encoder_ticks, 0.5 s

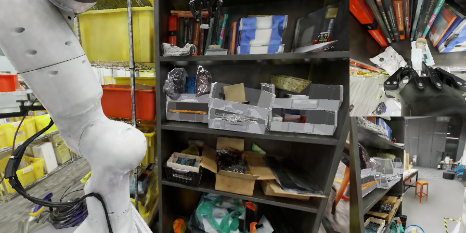R joints 15 -22 -11 -92 19 107 153, 519 102 513, 55 39 -73, 53 -85 -5, 36. Camera -100 -380 289, 65 71 -27, 74 -67 1
2221,1794,1920,1006,2268,3271,3787,36

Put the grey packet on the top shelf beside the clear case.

2228,1907,1950,1115,2293,3238,3844,1
